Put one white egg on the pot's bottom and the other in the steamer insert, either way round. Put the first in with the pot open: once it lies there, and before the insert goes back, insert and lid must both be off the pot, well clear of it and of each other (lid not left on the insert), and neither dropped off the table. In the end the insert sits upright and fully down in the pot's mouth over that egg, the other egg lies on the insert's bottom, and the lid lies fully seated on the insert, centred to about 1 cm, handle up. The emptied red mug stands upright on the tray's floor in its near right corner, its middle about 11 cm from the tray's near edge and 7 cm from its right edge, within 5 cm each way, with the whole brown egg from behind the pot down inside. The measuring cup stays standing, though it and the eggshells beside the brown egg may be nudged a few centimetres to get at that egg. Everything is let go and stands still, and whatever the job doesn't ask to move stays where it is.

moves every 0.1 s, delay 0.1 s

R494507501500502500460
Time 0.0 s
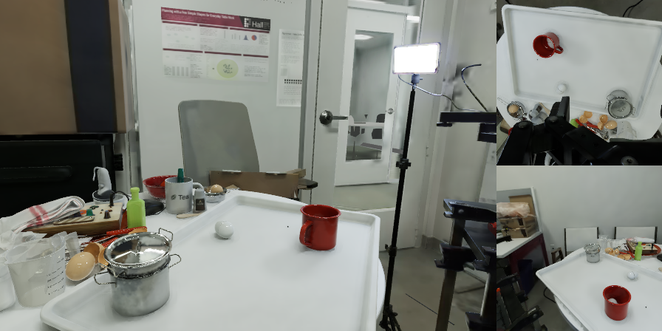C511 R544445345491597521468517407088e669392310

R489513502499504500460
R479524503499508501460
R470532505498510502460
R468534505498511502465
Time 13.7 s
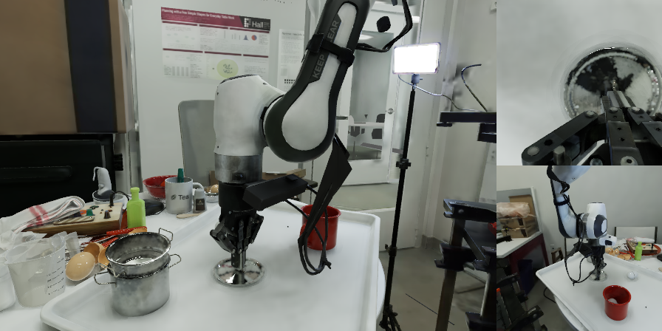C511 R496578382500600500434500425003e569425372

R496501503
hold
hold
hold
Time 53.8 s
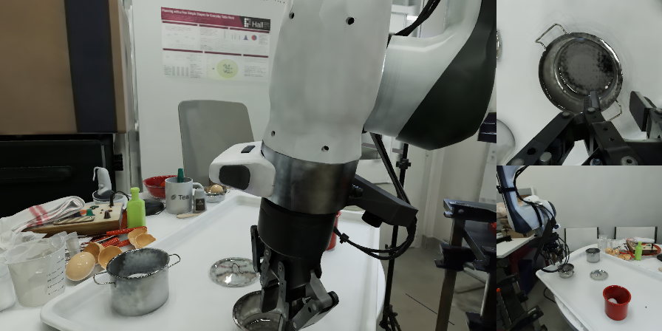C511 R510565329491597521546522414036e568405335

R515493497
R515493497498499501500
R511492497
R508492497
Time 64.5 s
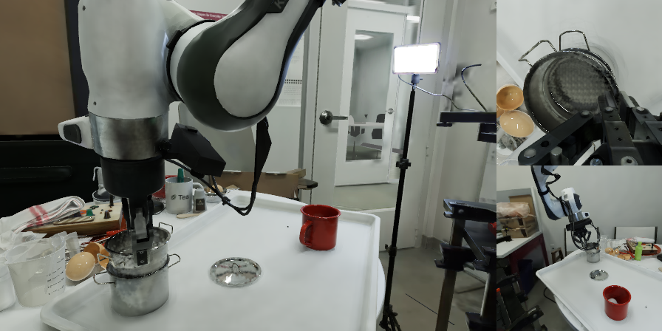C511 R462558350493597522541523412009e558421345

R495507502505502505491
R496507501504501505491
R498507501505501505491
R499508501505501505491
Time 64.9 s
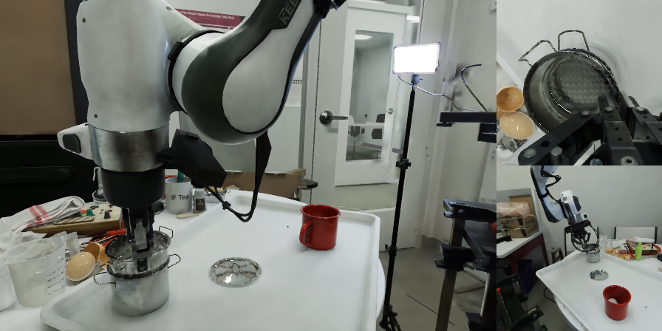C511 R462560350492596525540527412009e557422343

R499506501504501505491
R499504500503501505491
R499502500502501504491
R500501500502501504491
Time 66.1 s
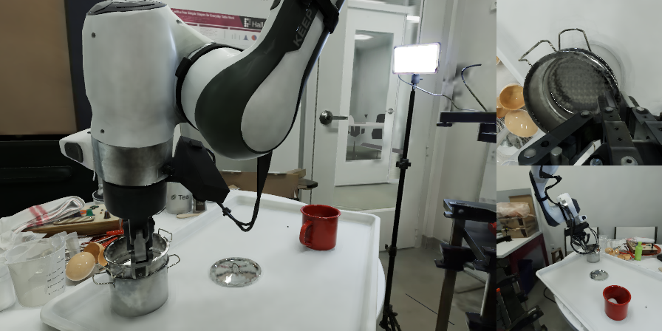C511 R461562350487595529538532413009e556423340

R503499500500500499521
R502499501500500499521
R502499501500500499520
R500498501500500500511
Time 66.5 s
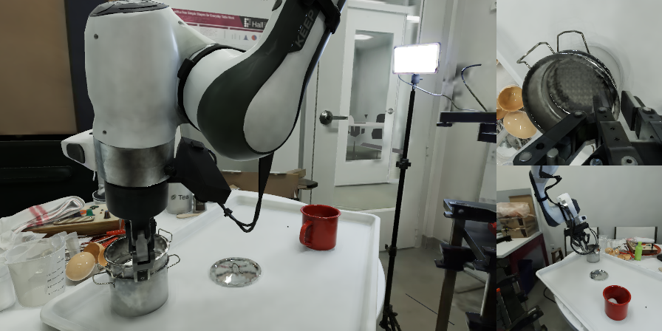C511 R462563350488595529538532413024e556423340

R499497501
R498497501
R499497501
R499498500
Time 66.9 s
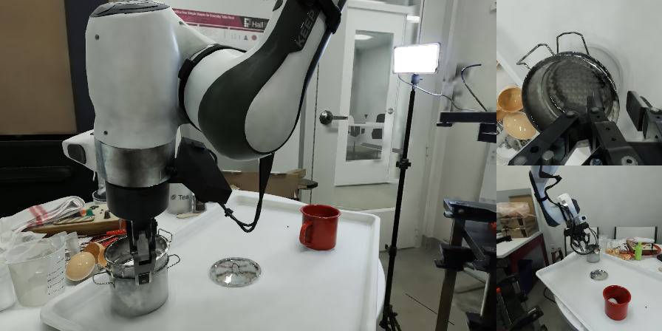C511 R462563350488595529538532413030e556423340

hold
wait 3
R501492498
R502485495
R507469494500499498500
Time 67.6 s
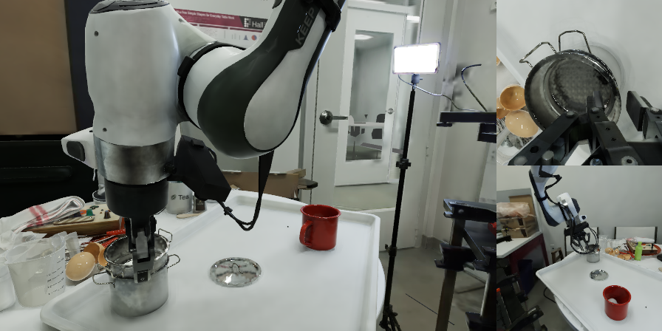C511 R462561350487595529538532413030e557422340

R511456493501499495500
R520450500502497490515
R527450507502496486515
R536464517502495484512
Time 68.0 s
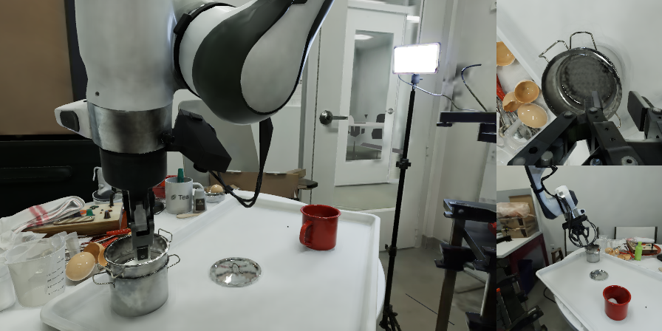C511 R463551350490594532539533414038e560416340

R542478523501495483500
R539491521500495485500
R540501521500495486500
R540506521500495486500
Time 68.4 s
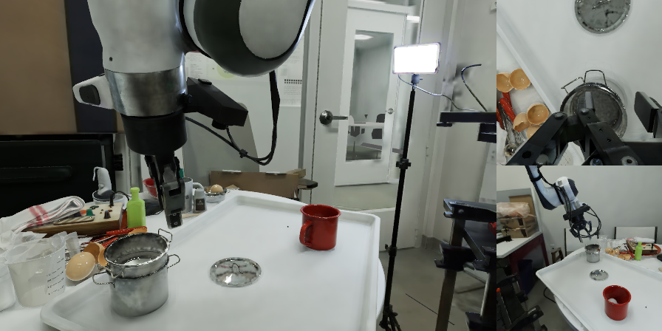C511 R473543358502594535547530417046e565409341

R541509522500495485500
R530506516500495488500
R529506517500495488500
R531506520501495488500
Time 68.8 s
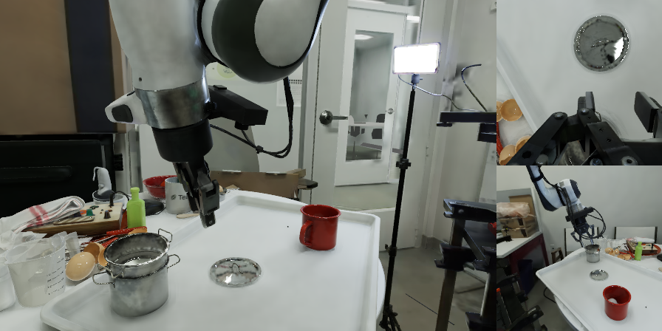C511 R484546365512592537553526419046e567408344

R535508524501495486500
R527506520501495489500
R528507521501495489500
R529508523502495488500
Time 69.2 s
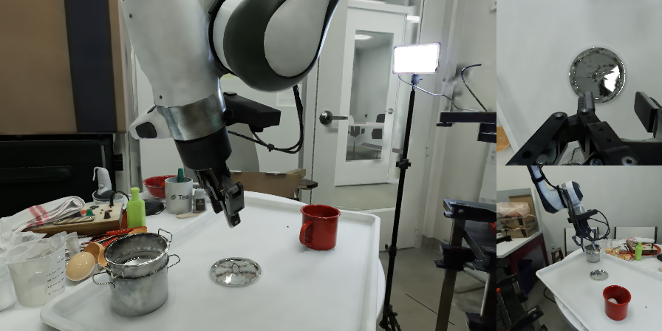C511 R493549371521590539557521421046e567408345

R533510527502494486500
R525508521501495489500
R525510522501495489500
R526513524502494488500
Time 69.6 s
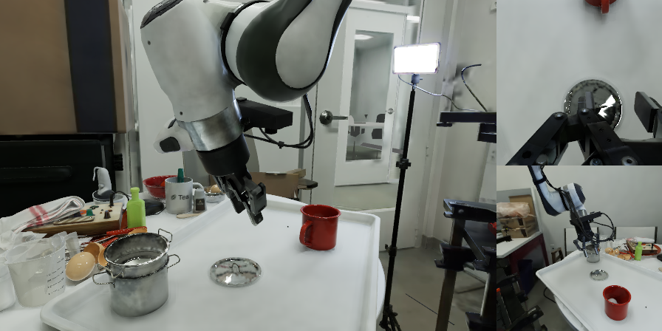C511 R503550378530586542562516423046e567408347

R531515528502494487500
R523514521501495489500
R524515522501495489500
R523514523501495488500
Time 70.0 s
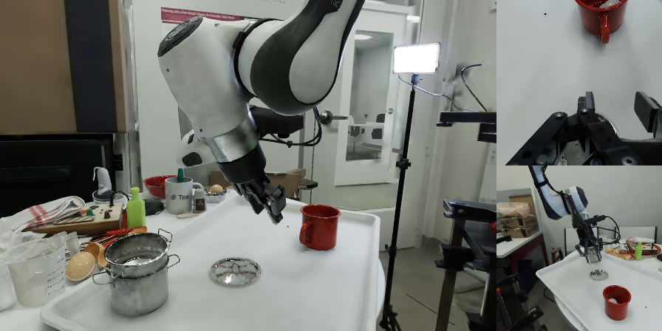C511 R512553385537581545566512425046e567409348

R523514523501495488500
R517513519501496490500
R514512516500496492500
R511510514500496493500
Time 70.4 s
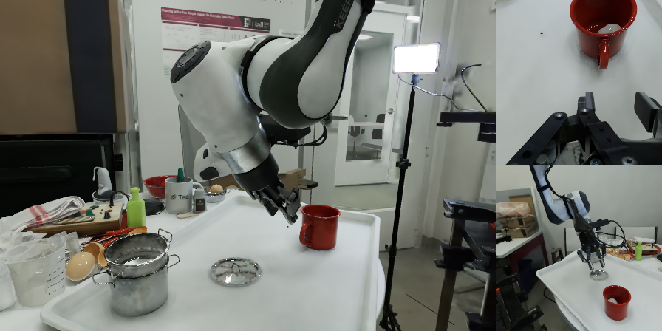C511 R520556391543577548568507427045e566411349

R510509513500496493500
R509508512500496493500
R507508511500497494500
R503508508500497495500
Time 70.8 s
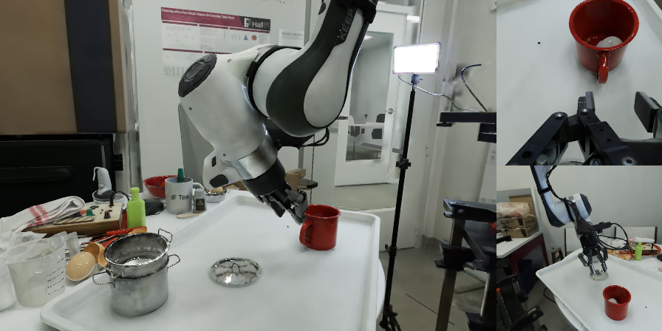C511 R524557394546574549570504429045e565412350

R502507508500497496500
R502507507500497496500
R503507508500498495500
R504507508499498495500
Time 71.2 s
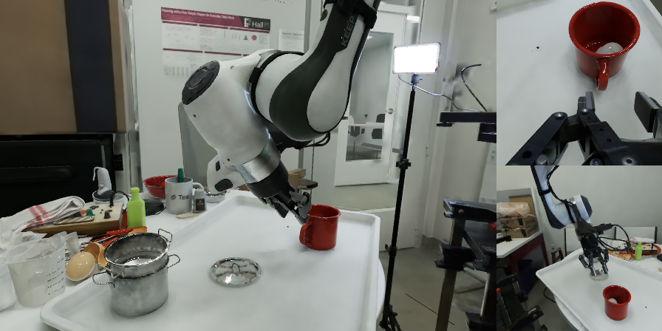C511 R526558396547572550571503430045e565413350

R501507507499498496500
R498506505499498497500
R497505504499498497500
R496505503499498498500
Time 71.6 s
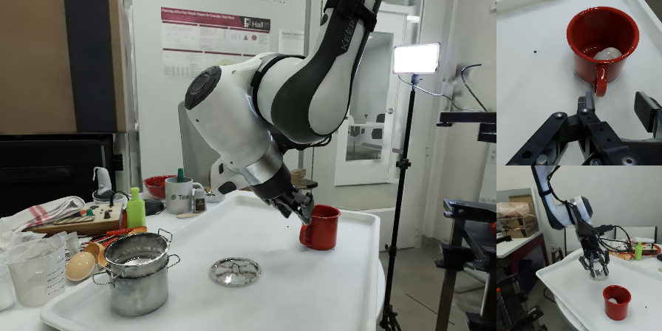C511 R527558397548571551571502430045e565413351

R496505503499498498500
R496505503
R495505503
R495504503
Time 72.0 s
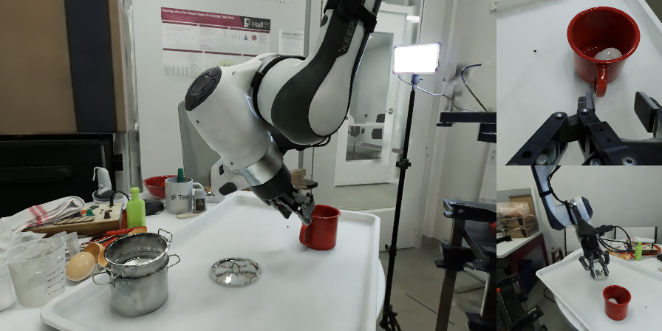C511 R527559397548571551572501430045e564414351

R496503502
R497501501
hold
hold
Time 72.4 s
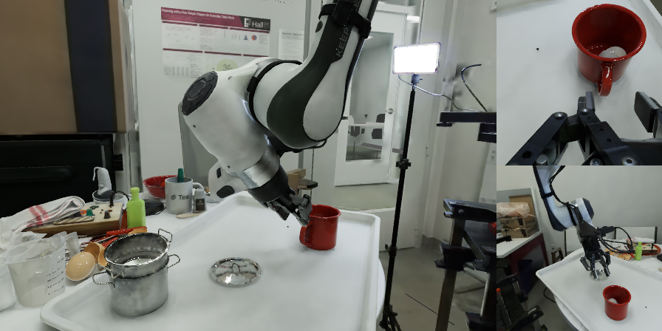C511 R526560398549571551572500431045e563415351

hold
R501499498
hold
hold
hold
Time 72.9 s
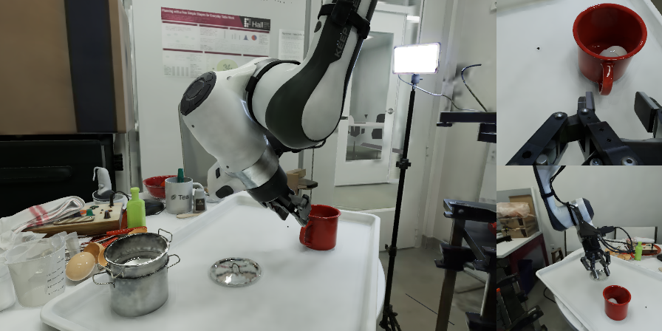C511 R526560398549571551572500431045e563415352

hold
R504503503500501500500
R507506506500502500500
R511513511500503500500
R514517514500503500500
R513519514501503500500
R510519513
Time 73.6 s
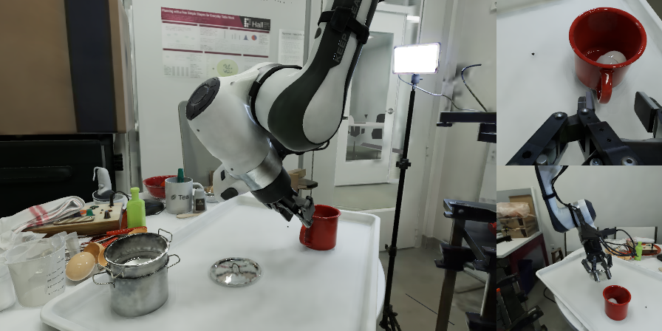C511 R529561400551570549571498429045e563416353

R505518511
R502516509501501503500
R501515508501501503500
R500513507501501504500
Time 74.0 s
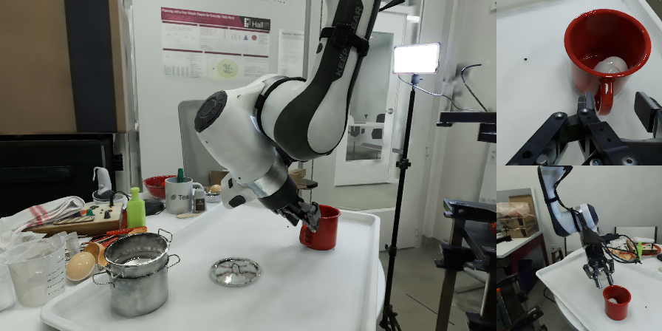C511 R533565403553570549570497429045e563419355

R500512508502501504500
R500512508502501503500
R501512507502501503500
R499510505501501503500
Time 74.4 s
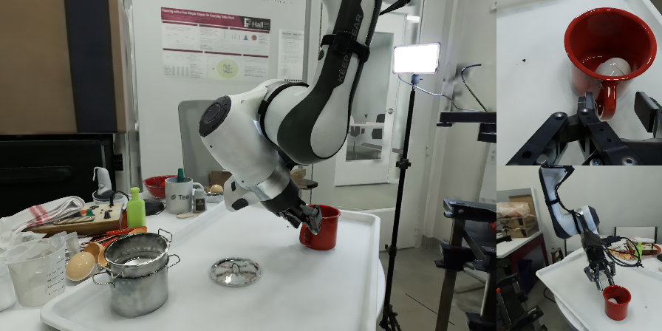C511 R534567404552570549570497429045e562420356

R498509504501501503500
R497507504501501503500
R496506504502501503500
R496506504502501503500
R496506503502501503500
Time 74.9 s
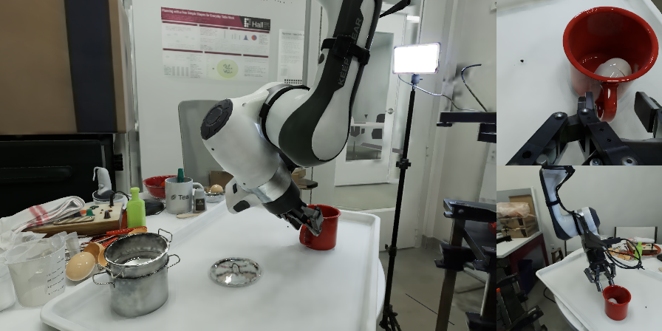C511 R534568405553570548570497428045e562420356

R497505503501500503500
R498504502
R499501501
hold
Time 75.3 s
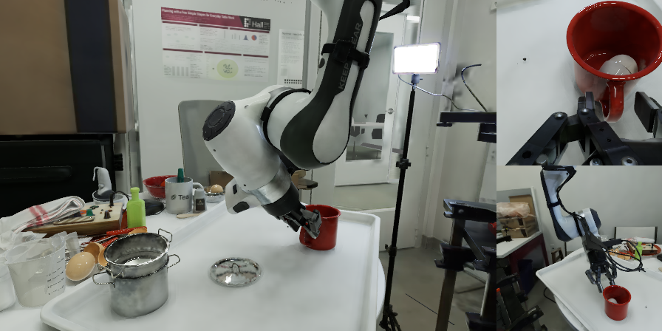C511 R534569406551571548569499428045e562421357

R499498498
R499498498
hold
hold
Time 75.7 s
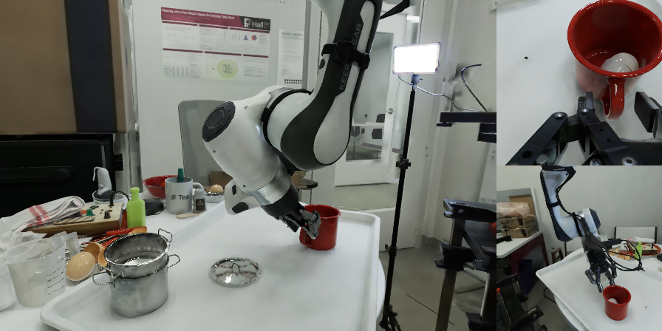C511 R533570405550571549570500428045e561421356

R502499501
R502499501
hold
hold
hold
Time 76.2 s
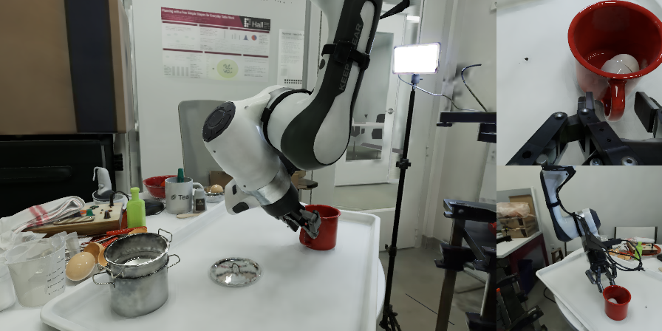C511 R533569406551571549570500428045e561421356

hold
R501499499500500500460
R501499499500500500460
R501499499500500500460
R501499499500500500468
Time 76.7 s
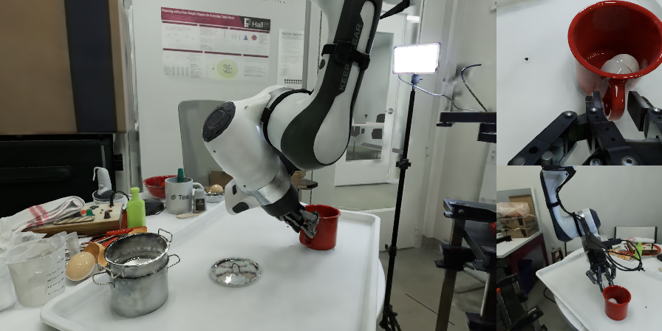C511 R533569406551571549570500428027e561421356

R501499499500500500478
R501499499500500500487
R501499499500500500487
R501499499500500500487
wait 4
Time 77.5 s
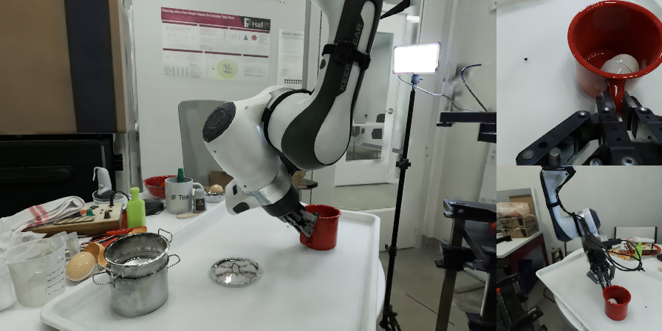C511 R534569406551571549570500428013e562421356

R499490500
R499481500
R495469497499500501490
R492459494497500501490
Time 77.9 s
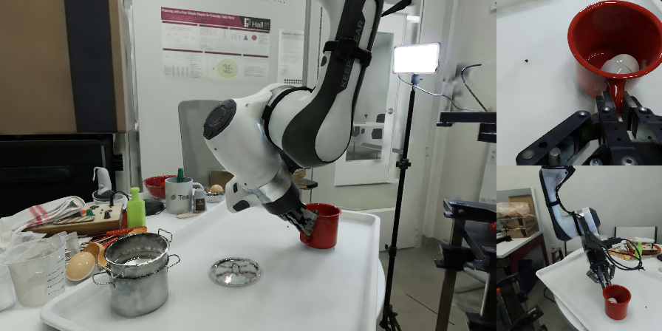C511 R533568406550571549570501428013e562419356

R481456484492498504490
R471456474487497506490
R467460470485496507490
R467465470484495507490
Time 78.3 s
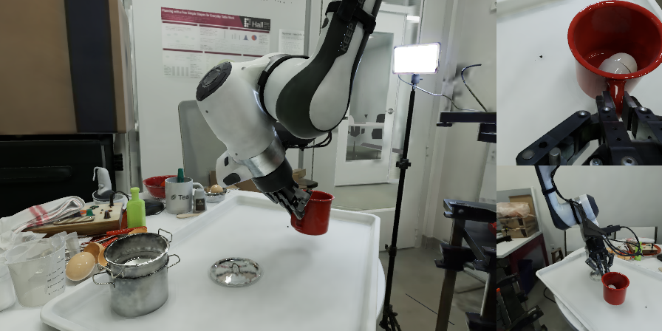C511 R526557402545576547571501430013e567411354

R468471471484495508490
R476480478486496506490
R476482479486496506490
R473482477486496506490
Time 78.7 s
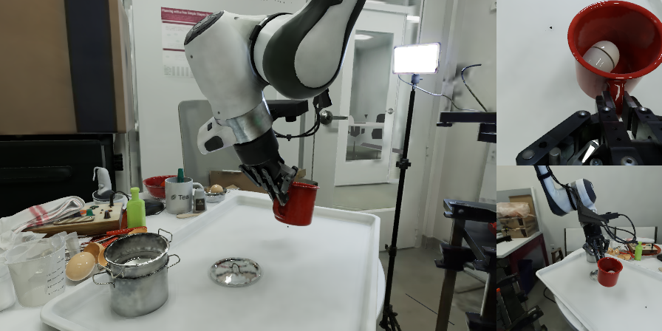C511 R517548394537584539574499433013e573405353

R469480474485495507490
R473482479487496506490
R471480479487495507490
R468479479486495507490
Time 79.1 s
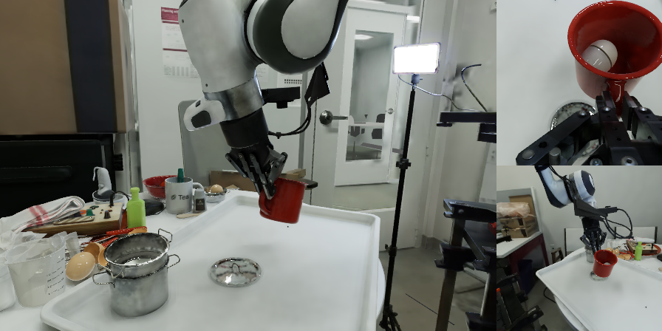C511 R510542387530590531576497435013e576401353

R464477476485495508490
R469481481487496506490
R467480480487495507490
R465480479487495508490
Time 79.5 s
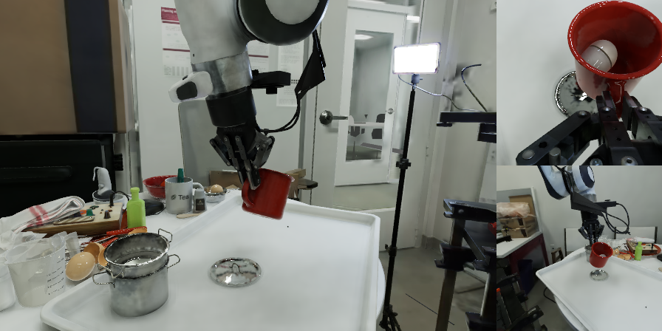C511 R502536380523595522578495438013e579399353

R461478476485494509490
R467481481488495507490
R466479481487495507490
R464479479487495508490
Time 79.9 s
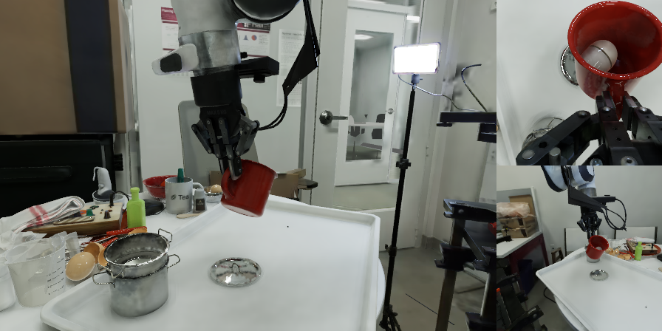C511 R493531374515598513581495442013e581398353

R460477476485494509490
R466480481487495508490
R464481480487495508490
R461483478486495508490
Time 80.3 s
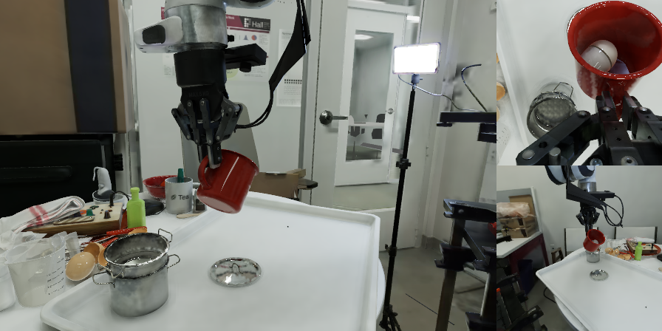C511 R485525367508600503583495445013e582397353

R456482474485494509490
R461487479487495508490
R458493477486495509490
R455498475485494509490
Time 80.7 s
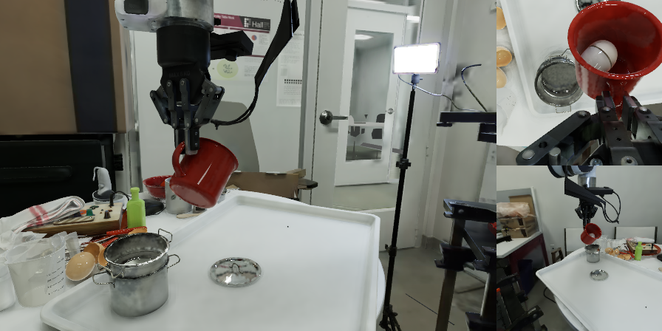C511 R477519360501600494586496449013e581398354

R450500472483494510490
R456501478485495508490
R454508478484495509490
R454512478484495510490
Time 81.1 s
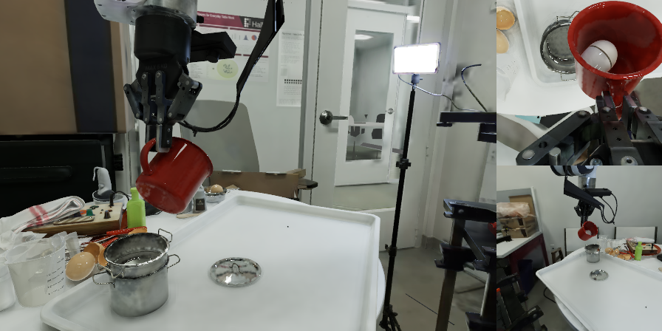C511 R468517353495598483588496453013e579401356

R453515477484495511490
R460514482486495509490
R465516486487496508490
R470516490488496507490
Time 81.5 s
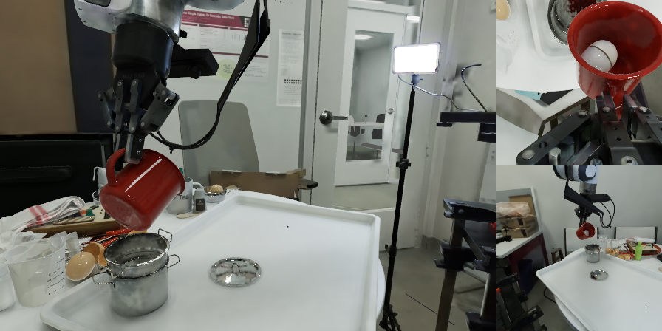C511 R460521346489596473590497456013e575406360

R473516492489497507490
R475515493490497507490
R477513494491498506490
R480510495492498505490
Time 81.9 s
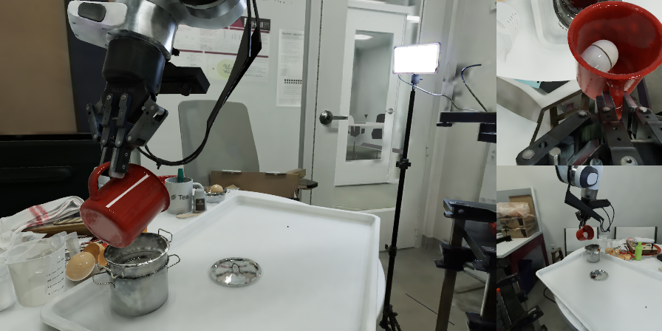C511 R456525344487593467591498458013e572411363

R482509496493498505490
R483508497493498505490
R483509497493498505490
R483510497492498505490
